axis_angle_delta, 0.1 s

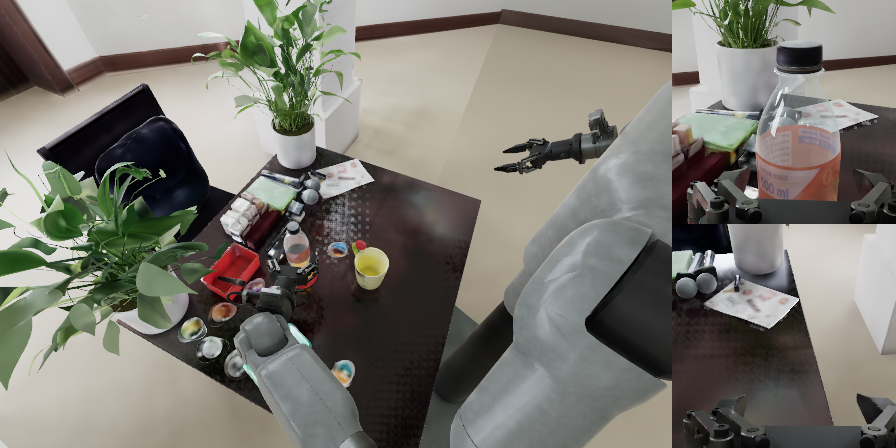R 286 -341 236, 77 20 -60, 25 -97 -1, 89. L 493 247 142, 61 -73 -30, -76 -65 1, 87. Camera 84 484 848, 45 -41 -79, -68 -74 0

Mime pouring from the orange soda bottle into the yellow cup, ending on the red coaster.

left position: -2.8 3.3 1.9; rotation: 0.47 -0.85 -0.22 0.5; gripper: 8.9
